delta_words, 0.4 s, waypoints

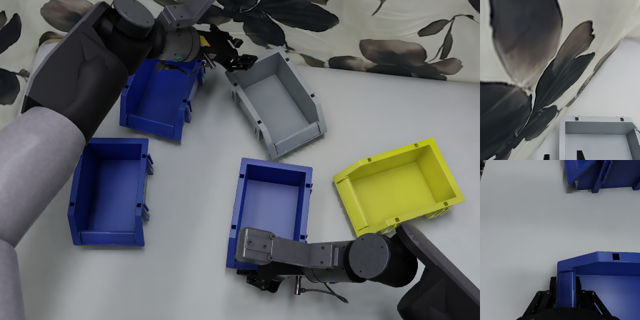R 10 817 145, -68 73 11, 15 -1 99, 22. L 5 722 505, 62 69 38, 53 -1 -85, 37. Camera 850, 0 93 38, 100 0 0

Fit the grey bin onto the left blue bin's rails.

R right 0 tipaway 0 close 22 L left 9 down 14 near 9 tipnear 2 cw 2 tipleft 1 open 1
